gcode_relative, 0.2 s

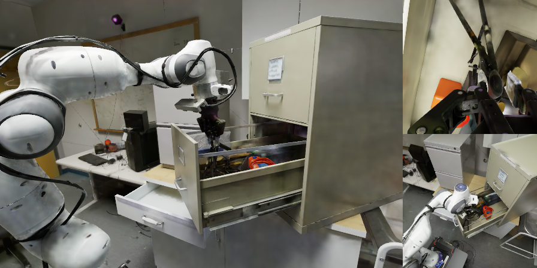R 454 -187 365, 15 -4 -99, 35 94 1, 32. Camera -159 -539 586, 81 53 -24, 54 -84 -5

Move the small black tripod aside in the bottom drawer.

G91 G1 X-3.2 Y0.9 Z-4.8 A-0.4 B0.1 C1.5 S0.0
